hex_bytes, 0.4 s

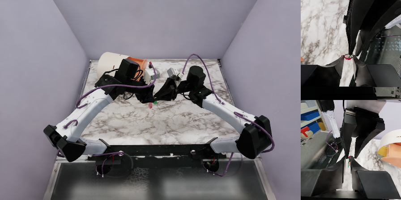R 31 550 332, -97 1 -24, -24 2 97, 16. L 7 566 337, 79 59 17, 39 -26 -88, 30. Camera 852, 0 87 49, 100 0 0

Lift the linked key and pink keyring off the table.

8027FC802800800800D41802806800800800800D3D
